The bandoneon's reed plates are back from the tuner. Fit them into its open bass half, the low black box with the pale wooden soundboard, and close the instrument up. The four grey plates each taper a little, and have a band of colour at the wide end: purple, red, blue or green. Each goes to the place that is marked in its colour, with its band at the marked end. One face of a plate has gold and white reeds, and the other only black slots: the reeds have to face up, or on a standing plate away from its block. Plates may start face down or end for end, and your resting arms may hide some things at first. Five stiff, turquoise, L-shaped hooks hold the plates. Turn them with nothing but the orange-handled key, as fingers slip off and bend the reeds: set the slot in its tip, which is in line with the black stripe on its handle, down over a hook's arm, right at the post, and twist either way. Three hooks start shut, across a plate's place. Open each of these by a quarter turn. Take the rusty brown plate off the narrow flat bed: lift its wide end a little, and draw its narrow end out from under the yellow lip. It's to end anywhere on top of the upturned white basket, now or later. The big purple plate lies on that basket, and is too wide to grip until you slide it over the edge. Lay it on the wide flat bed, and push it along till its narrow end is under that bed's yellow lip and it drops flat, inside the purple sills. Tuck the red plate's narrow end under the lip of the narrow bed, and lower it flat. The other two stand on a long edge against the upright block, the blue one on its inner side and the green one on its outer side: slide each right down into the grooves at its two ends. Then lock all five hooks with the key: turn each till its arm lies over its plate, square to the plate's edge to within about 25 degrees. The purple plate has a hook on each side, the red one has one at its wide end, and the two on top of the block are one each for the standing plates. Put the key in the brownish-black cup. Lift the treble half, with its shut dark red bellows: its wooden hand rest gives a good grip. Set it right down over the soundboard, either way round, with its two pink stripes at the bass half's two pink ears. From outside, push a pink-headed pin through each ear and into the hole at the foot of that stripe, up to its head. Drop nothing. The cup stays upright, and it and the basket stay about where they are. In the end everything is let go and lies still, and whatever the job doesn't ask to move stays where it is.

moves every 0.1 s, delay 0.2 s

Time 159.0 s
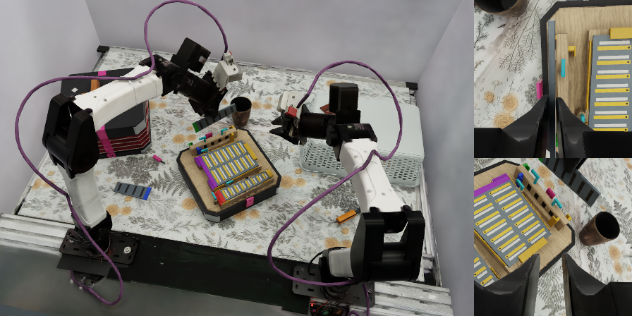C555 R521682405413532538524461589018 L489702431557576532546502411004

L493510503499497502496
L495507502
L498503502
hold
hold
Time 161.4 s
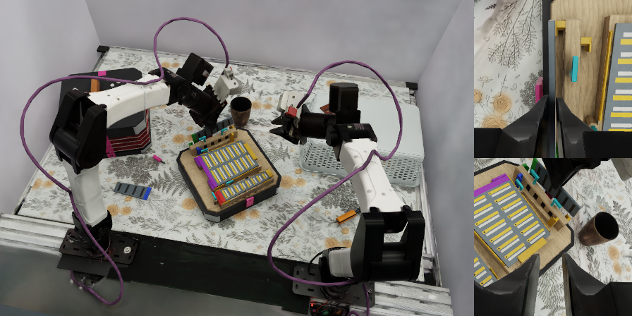C555 R521682405413532538524460588018 L487716432551581530549501413005

L505498493
L506498491
L506497490
L506496491
L505494493
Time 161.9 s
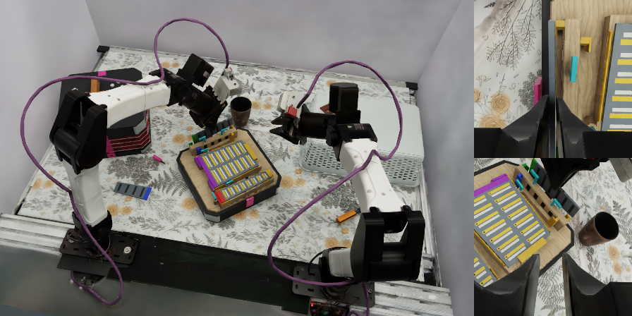C555 R521682405413532538524460589018 L487717431550581529550500413005

L504493495
L504493495
L504493495
L504493495
L504493495
L504492495
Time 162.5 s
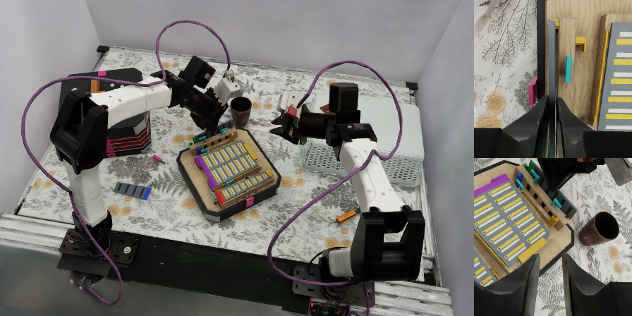C555 R521682405413532538524461589018 L487718430550582530550501414004

L503493496
L503493496
L503493496
L503494496
L503497497
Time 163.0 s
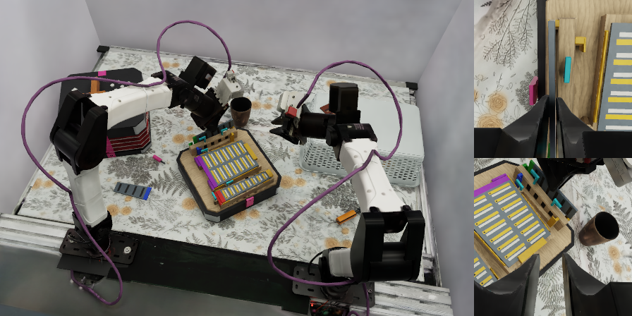C555 R521682405413532538524461589018 L487717430550581531550503413004

L502500497
L502501497
L502501497
L502501497
L502501497
L502501497
L502501497
L502501497
L502501497
L502501497
L500501498
L498501499
L496502498498500501496
L494502497
L492503497497500502496
L490504496497500503496
L489504495496500503496
L487504495496500504496
L487504495496500504496
L487504495496500504496
L487504495496500504496
